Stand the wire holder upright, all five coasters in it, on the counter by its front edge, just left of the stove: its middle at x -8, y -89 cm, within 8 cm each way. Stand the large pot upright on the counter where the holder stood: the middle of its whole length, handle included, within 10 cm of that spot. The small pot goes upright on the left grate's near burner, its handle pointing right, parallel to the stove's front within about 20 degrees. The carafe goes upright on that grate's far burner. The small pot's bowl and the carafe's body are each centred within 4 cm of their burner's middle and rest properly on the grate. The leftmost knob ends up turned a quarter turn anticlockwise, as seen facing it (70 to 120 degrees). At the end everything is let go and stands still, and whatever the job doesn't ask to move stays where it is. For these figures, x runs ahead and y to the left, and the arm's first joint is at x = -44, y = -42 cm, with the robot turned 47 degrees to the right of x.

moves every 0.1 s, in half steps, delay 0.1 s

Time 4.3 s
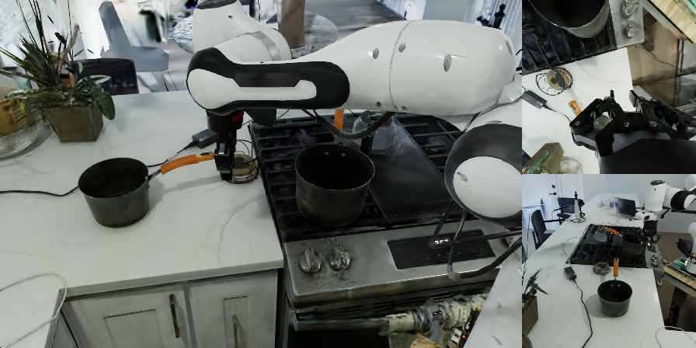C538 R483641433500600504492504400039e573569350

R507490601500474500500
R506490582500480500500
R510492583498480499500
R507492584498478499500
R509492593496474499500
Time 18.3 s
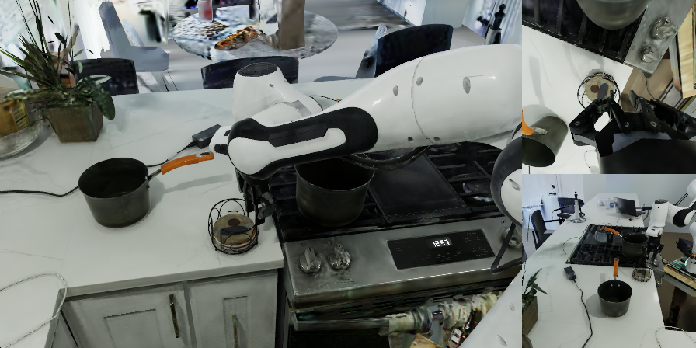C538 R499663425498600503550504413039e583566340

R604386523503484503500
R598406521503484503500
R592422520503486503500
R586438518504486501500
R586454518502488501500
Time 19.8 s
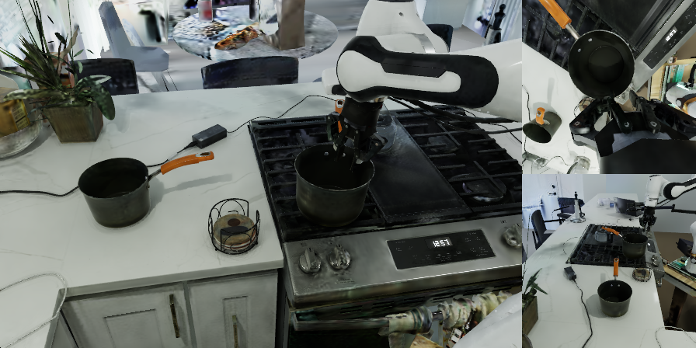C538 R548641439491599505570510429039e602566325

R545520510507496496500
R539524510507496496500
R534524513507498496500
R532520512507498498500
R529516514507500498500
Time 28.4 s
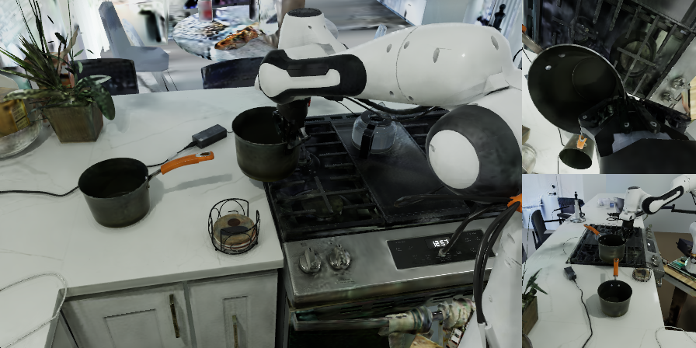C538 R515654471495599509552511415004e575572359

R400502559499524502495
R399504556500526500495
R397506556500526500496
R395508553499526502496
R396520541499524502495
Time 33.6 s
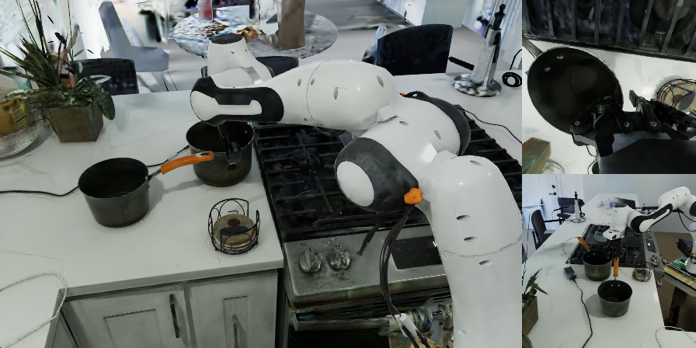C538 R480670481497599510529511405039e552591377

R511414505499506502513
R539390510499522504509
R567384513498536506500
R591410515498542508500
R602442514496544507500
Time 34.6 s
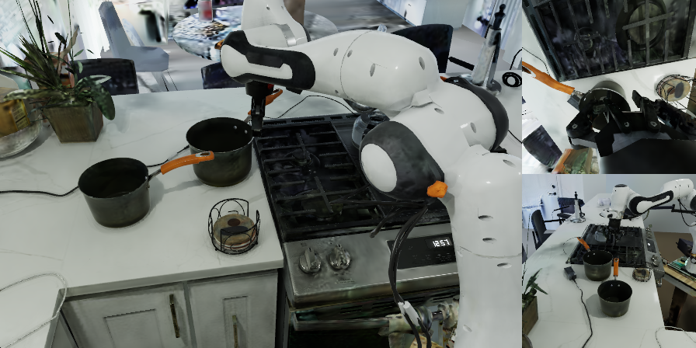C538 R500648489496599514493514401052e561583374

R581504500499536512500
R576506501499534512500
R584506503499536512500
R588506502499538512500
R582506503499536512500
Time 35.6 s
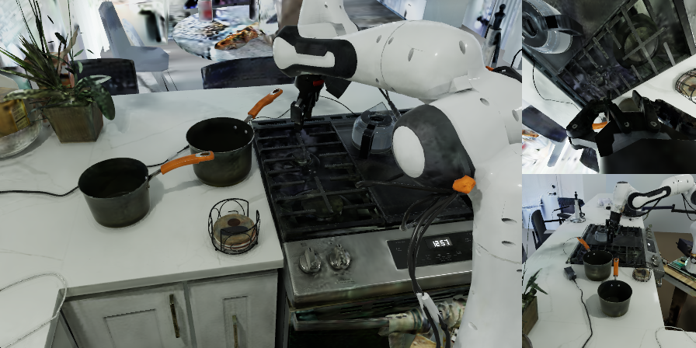C538 R530648496494598517450512414052e571577370

R580506502501536513500
R583506505501538513500
R585504506501538513500
R580504504501536513500
R583504507501536513500
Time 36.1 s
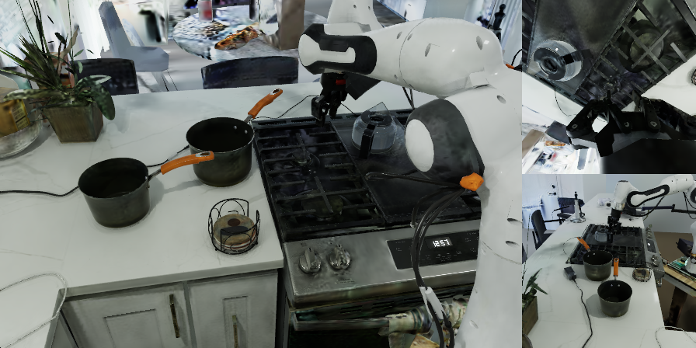C538 R546648500494598519431510429052e575576369

R587506508501538513500
R579506506501536513500
R582506509503538513500
R584508509503540513500
R573508506503536511500
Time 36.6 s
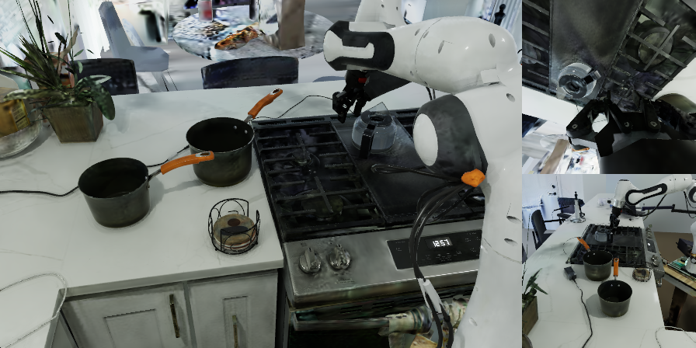C538 R560648503494598521417507445052e578575369

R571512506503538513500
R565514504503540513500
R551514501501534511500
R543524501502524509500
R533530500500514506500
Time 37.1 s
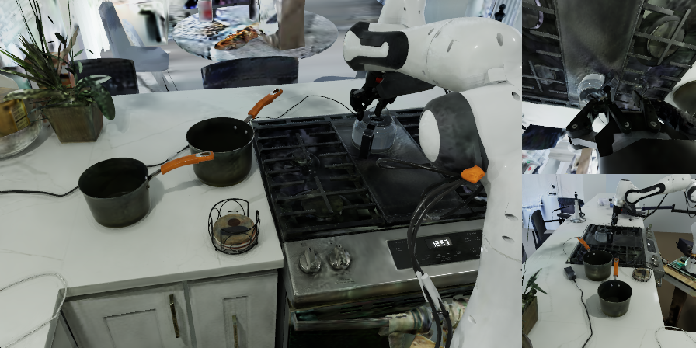C538 R574649506495597524406503467052e581575370

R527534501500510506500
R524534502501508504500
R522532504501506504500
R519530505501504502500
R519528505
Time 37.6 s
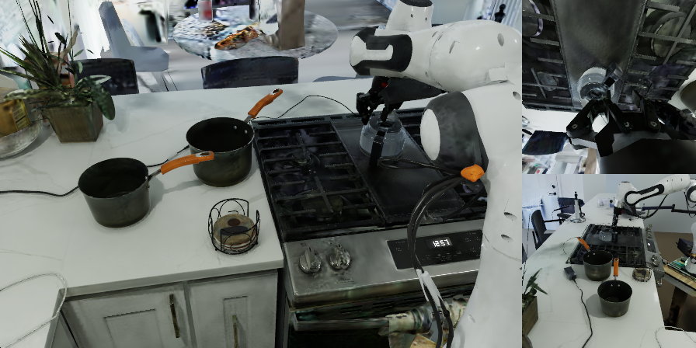C538 R578653506494597524404501472052e581575370

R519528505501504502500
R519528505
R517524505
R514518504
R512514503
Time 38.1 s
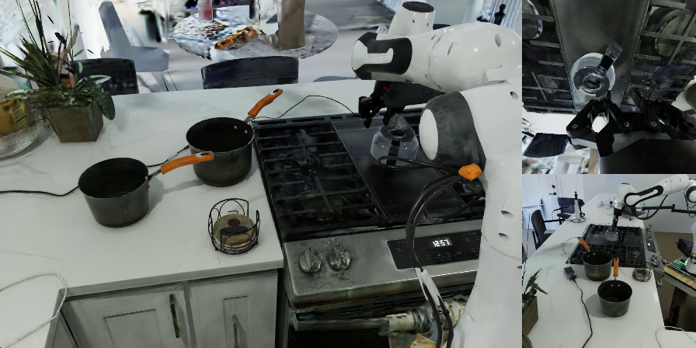C538 R580656506494597524403501474052e581576371

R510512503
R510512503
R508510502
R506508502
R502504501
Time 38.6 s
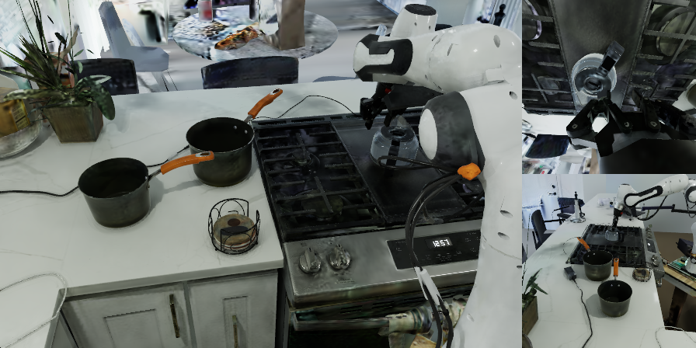C538 R582657507494597525403500475052e582576372

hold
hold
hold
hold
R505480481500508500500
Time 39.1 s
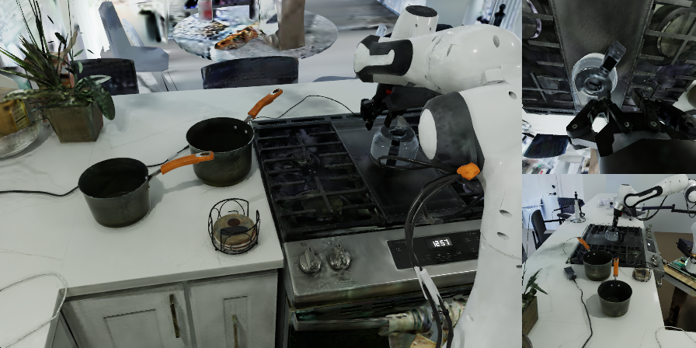C538 R582658507493597525403500474052e582576371

R511462464500518500500
R518460447500534500500
R520464431500546500500
R520476416498552499500
R521486410500556500500
R521496412500556500500
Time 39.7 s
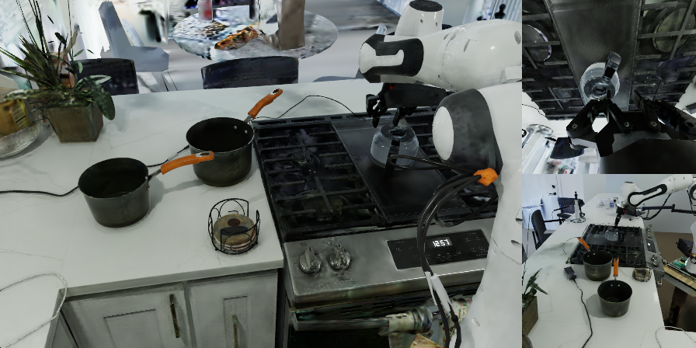C538 R585653501499597526400500495052e584572365

R520500416500558500500
R521518419500550500500
R521532421502544499500
R516548444502528499500
R511554466502518499500
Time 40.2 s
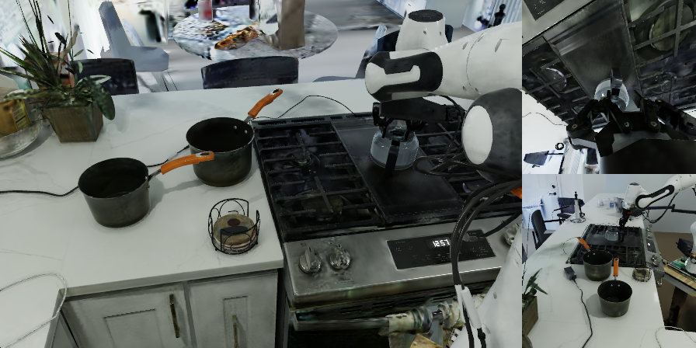C538 R589656489506597524403500524052e589569356

R507540481502510499500
R506534493502508499500
R506528500501506496500
R507528504501506496500
R506528508501506496500
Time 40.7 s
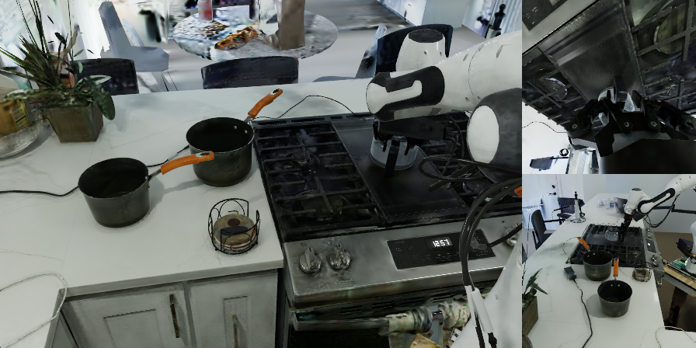C538 R590664486506597525404499528052e589568355

R506524508501506498500
R504522507501506498500
R504520507
R502520507
R502518507
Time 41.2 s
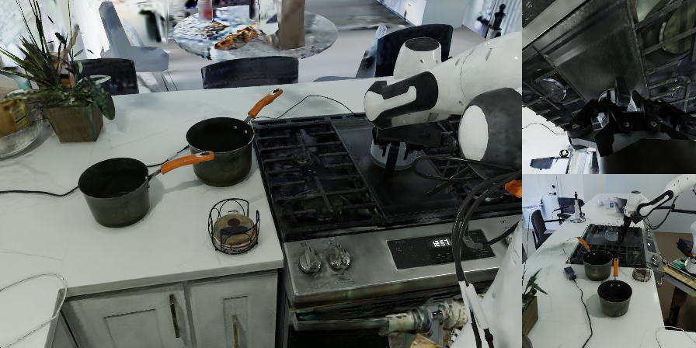C538 R591669487507597525404500528052e588569357

R503512505
R503506503
R501502502
hold
hold
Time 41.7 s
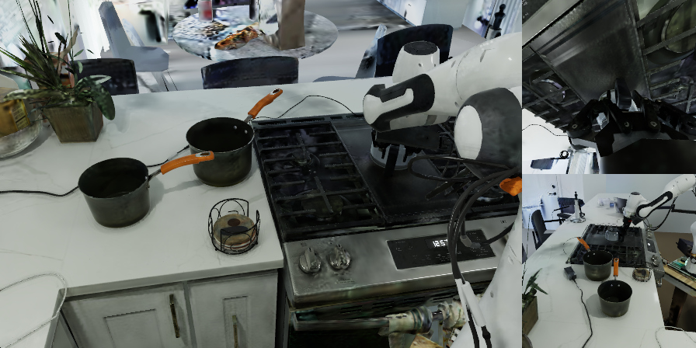C538 R591671488508597525404500529052e587570358

hold
R502500501500502500460
R501500502500502500460
R499500502500502500460
R499500502500500500461
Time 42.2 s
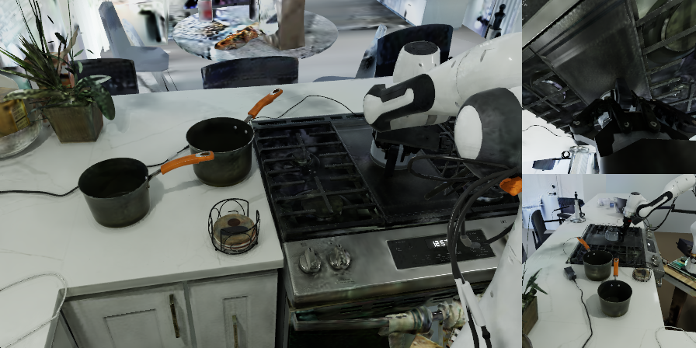C538 R591671488508597525405500530033e587570358

R499500502500500500472
R499500502500500500474
R499500502500500500474
R499500502500500500474
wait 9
R489474503
R478448507
R452438517500492500490
R432434522498484499490
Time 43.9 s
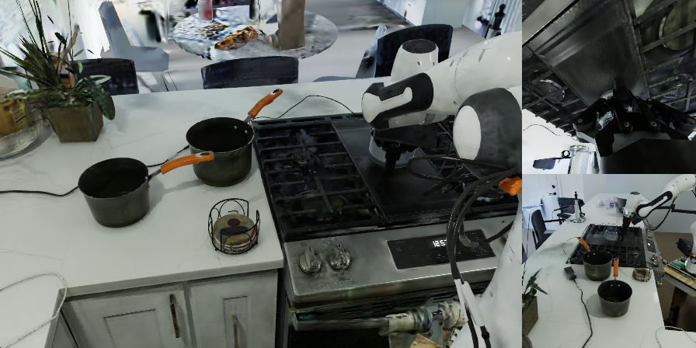C538 R589669489507596525405499530026e587570359

R433446518498482499490
R425460520496478499490
R422474523496476499490
R423480526497474497490
R420484529497474497490
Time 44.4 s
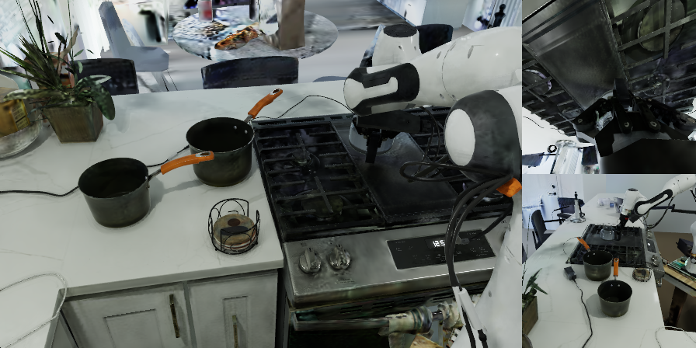C538 R577662493505596527402499522026e585570360

R415484532497474497490
R420484531497474497490
R417482532499474498490
R417482532499474498490
R422480531499474498490
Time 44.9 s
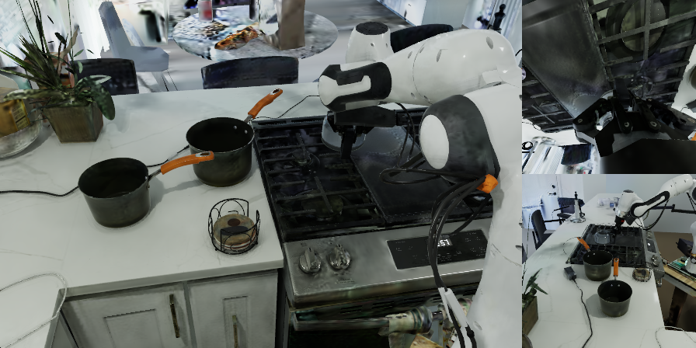C538 R559663499501596527400499507026e578574366

R420484531497472497490
R422488531497470497490
R426490530499470498490
R446488523499476498490
R462496519499482498490
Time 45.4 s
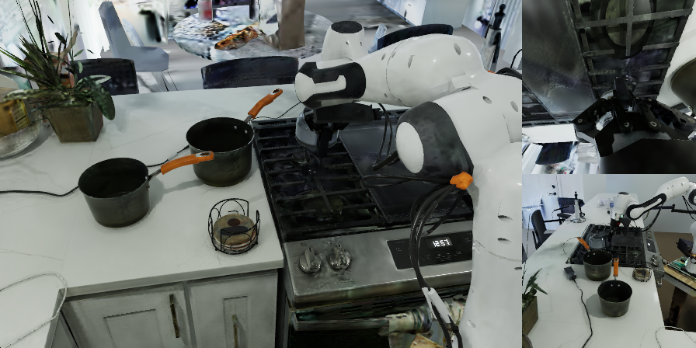C538 R544665504497596526400499493026e573578372

R474500514499488498490
R481500511499490498490
R483500508499492498490
R483496508501492498490
R486492507501492498490
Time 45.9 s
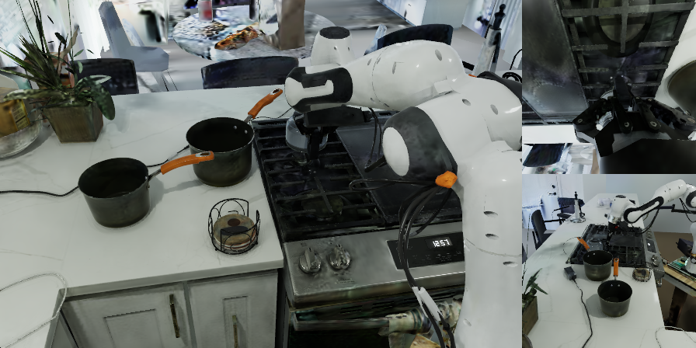C538 R539669506497597525401499488026e570581376

R486494507501494498490
R486498507500494500490
R486500507500494500490
R489500503500494500490
R491500502501494498490
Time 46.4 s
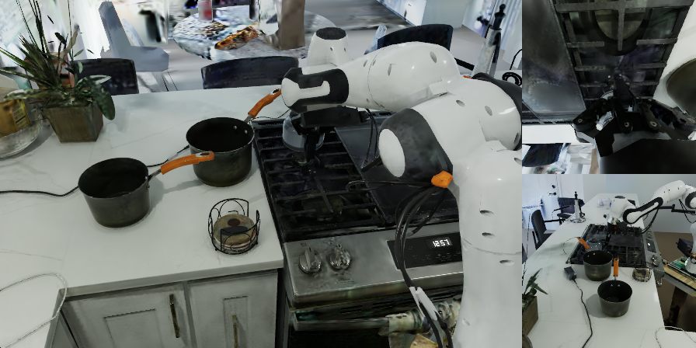C538 R536669508496597526401499488026e569582377

R494500500501494498490
R496500501501494498490
R496500501501494498490
R496500501501494498490
hold
hold
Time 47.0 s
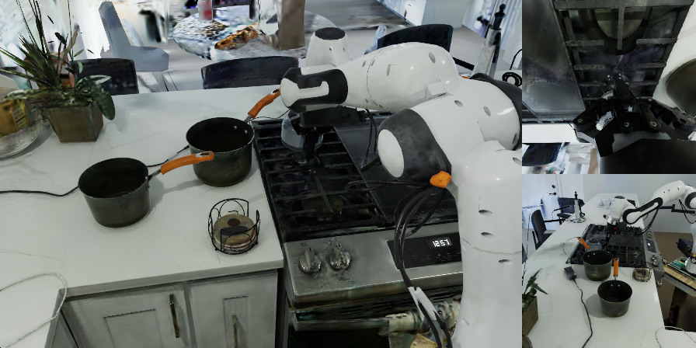C538 R536669508496597526401500486026e568582377

hold
hold
hold
hold
hold
R502498499500500500526
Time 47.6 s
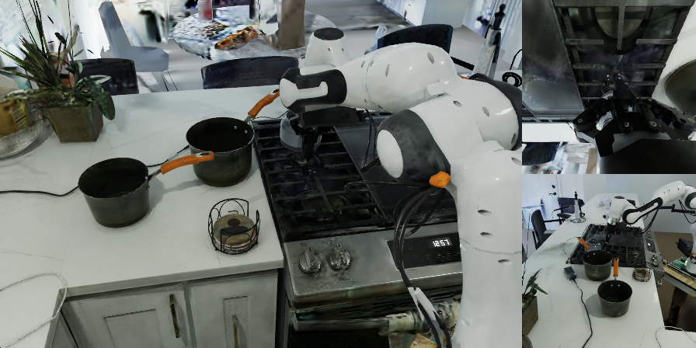C538 R535669508496597526401500485026e568583377

R502498499500500500526
R502498499500500500526
R504498499500500500518
R504494499500500500509
R504494499
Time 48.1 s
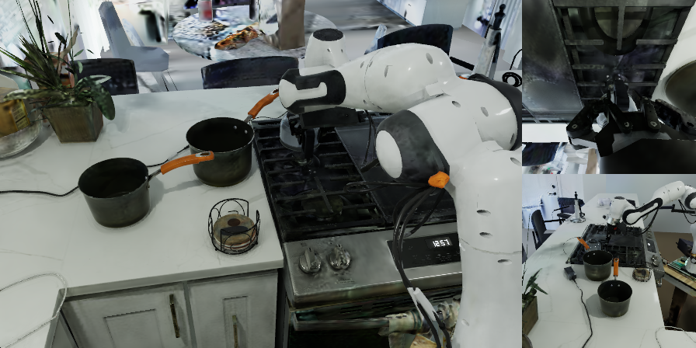C538 R535670508496597526401500485052e568583377

R502494499
R501494498
R499496498
R499496498
R499496498
R501498496
R492452492498502501486
R485406488495506503486
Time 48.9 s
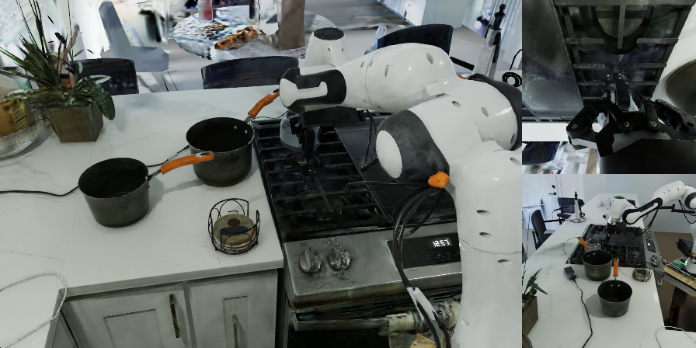C538 R535669508496596526401500485051e568582377

R454382470490516506490
R430376453483526510500
R413410444481532511500
R410448448479534511500
R416480456481534510500
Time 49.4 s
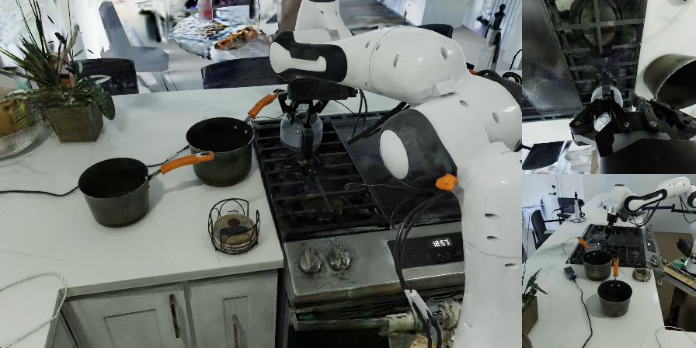C538 R525650502492598520400493493039e568581375

R421498461482532508500
R420508465482532508500
R416510464482532508500
R436510475484528504500
R436510475484526504500
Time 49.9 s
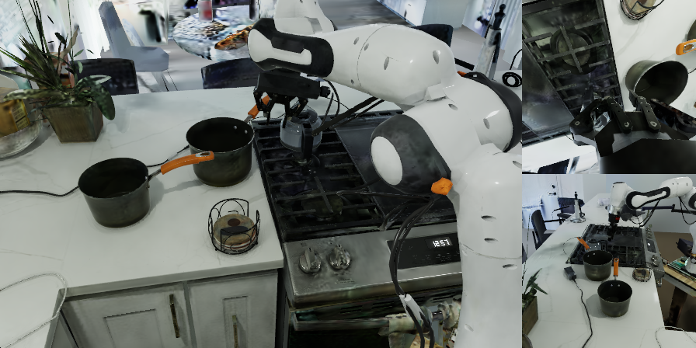C538 R509647492487599511401486509039e564582374

R433508472484528504500
R422508467484530506500
R436508475486526505500
R435508473486526505500
R431510472484528504500
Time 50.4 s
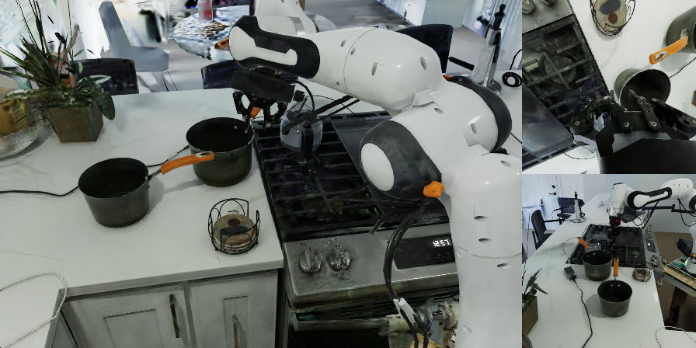C538 R495647485483598505404483522039e561584375

R424508466482530506500
R439508474484526504500
R435510473484526504500
R431510472484528504500
R422510467483530504500
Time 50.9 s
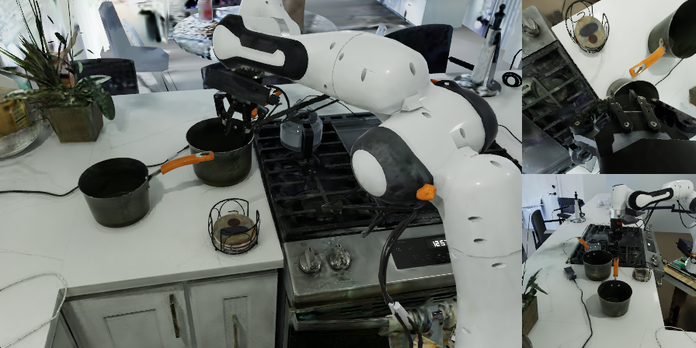C538 R483647478478598499408480535039e558586375

R437510473485524502500
R435510473485526502500
R431510472484528504500
R422508467482530506500
R439508474484524504500
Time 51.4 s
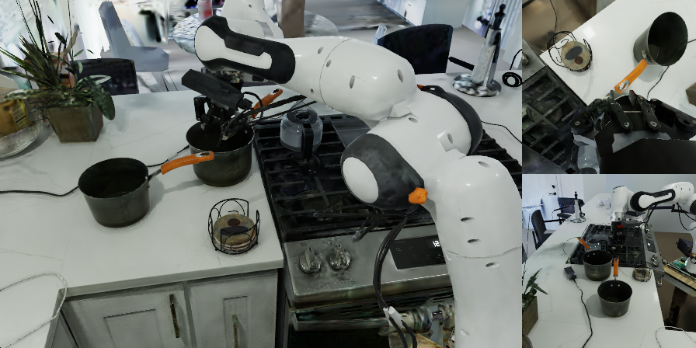C538 R469647471473596494414479547039e554589376

R435510473484526504500
R431510472483528504500
R422510467482530506500
R436510475485526502500
R432510476485526502500
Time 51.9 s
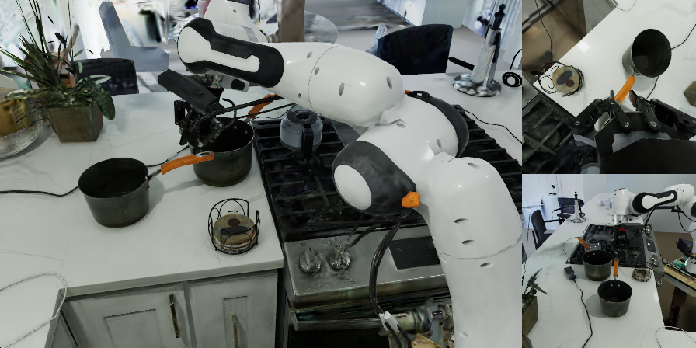C538 R456647464467594489422479559039e551591376

R426510475484528504500
R417510470484530506500
R433512481486526505500
R428512481486528505500
R423510480486530507500
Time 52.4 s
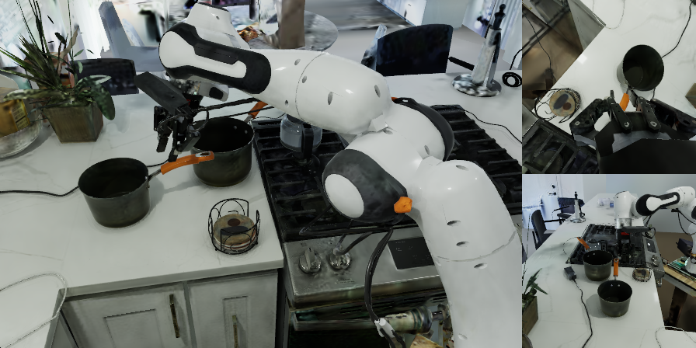C538 R443647456462591485429482568039e547594375

R413510477483532508500
R428510483488528507500
R426516483486530507500
R424518482483532508500
R423520480481534510500
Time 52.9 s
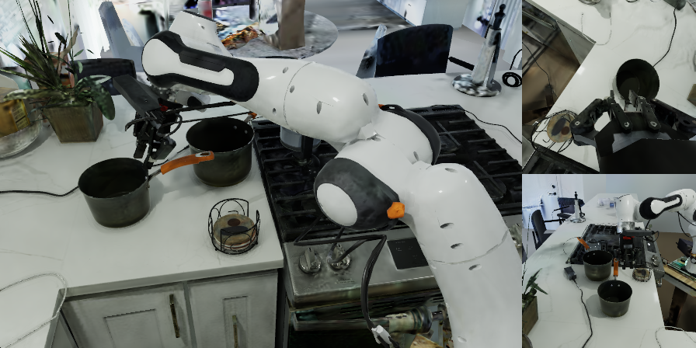C538 R431647450456588483438484577039e544596375

R437518488484530506500
R448528493489524503500
R459532498491518502500
R465536499493516502500
R468536502494514500500
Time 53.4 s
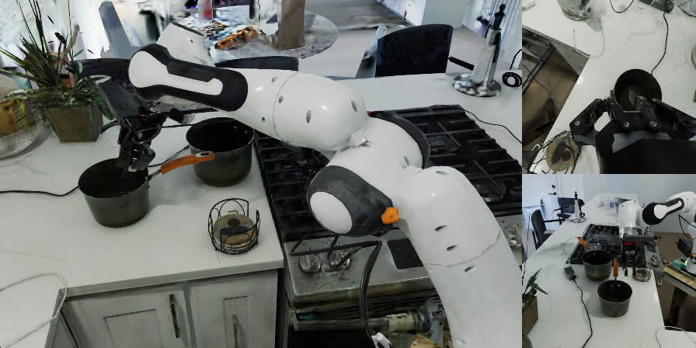C538 R421650445451585482448487584039e540598374

R474534504494514500500
R477530502494514500500
R479526503496514501500
R481524503496512501500
R481524501496512501500
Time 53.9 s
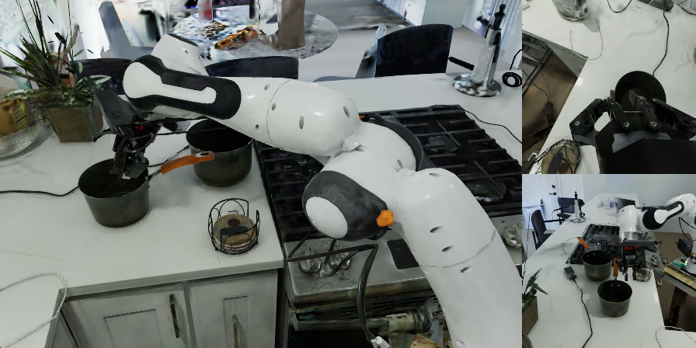C538 R417654444450585482450488585039e539600374

R485524502494512500500
R489522503494512498500
R492518506494512498500
R492514506496510499500
R492512506496510499500
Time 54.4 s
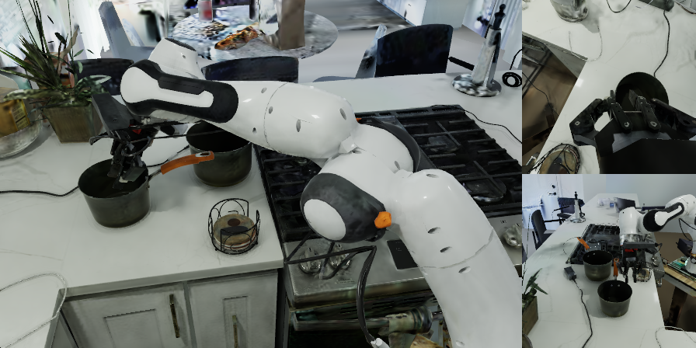C538 R416655443449584482450488586039e538601374

R492512506496510499500
R494512507496508499500
R496510507498506499500
R500504506
R500500506
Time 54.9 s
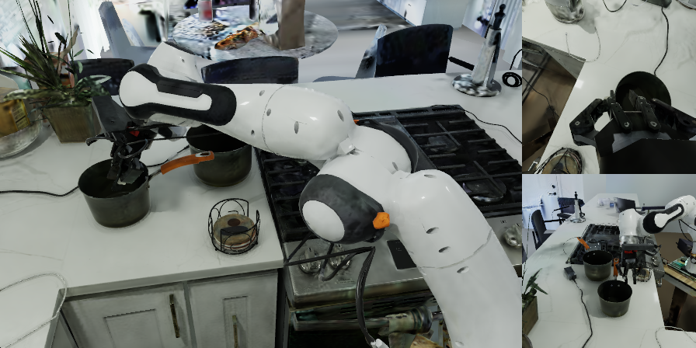C538 R415657443449584483454490588039e538601374

R503496503
R501496502
hold
hold
hold
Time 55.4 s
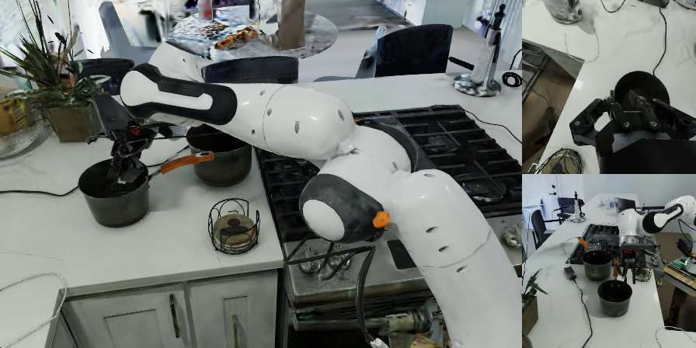C538 R414656444448584483455490588039e538602374

R504502499
R504502499
hold
hold
hold
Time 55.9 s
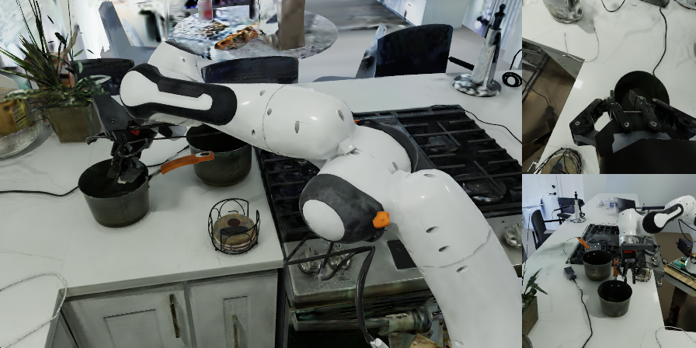C538 R415657444449584483454490588039e538602374

R505524497
R505542495
R508556494
R507558496
R507550496
R505540495
R506530493
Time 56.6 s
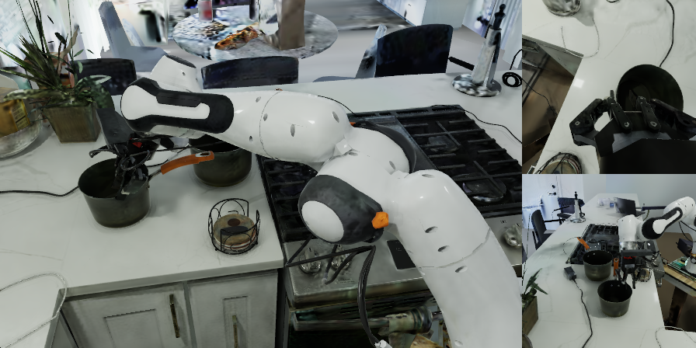C538 R415665444450585483455492589039e537602374

R505520495503496505500
R505518495503496505500
R503518495503496505500
R503518495
R503518495
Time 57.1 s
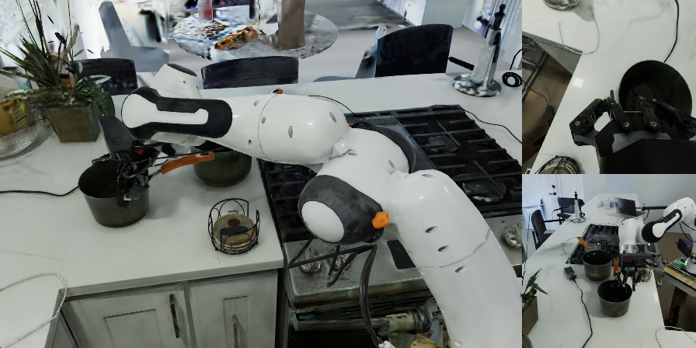C538 R416669444450585483455491589039e537602374

R503514495
R503510497
R501506496
R501502496
R501502496501496504460
